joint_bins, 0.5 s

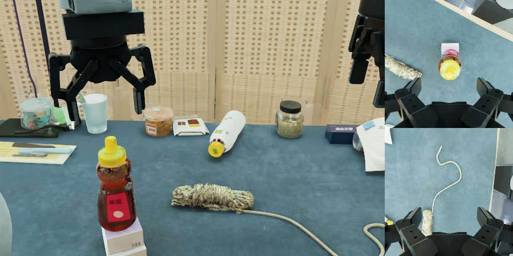R joints -1 -41 1 -152 1 113 45, 340 -245 314, 3 1 -100, -100 0 -3, 85. L joints -7 -39 -11 -156 -8 118 99, 322 144 279, 1 -1 -100, -41 91 -1, 85. Camera -158 1 493, 90 3 -44, 3 -100 0

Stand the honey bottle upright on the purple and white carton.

128 128 128 128 128 128 128 255 128 128 128 127 128 129 128 254
